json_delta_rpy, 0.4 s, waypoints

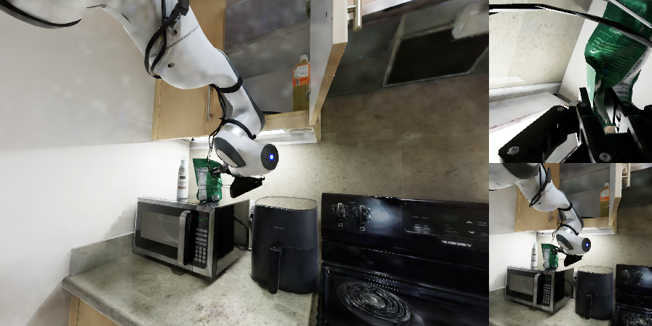R 727 117 427, 62 78 -8, -75 56 -35, 23. Camera 74 -257 399, 92 37 8, 37 -93 3

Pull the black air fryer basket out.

{"arm": {"position": {"x": -69.3, "y": -71.8, "z": -13.8}, "rotation": {"roll": -4.1, "pitch": 9.7, "yaw": -8.7}, "grip": 0.70}}
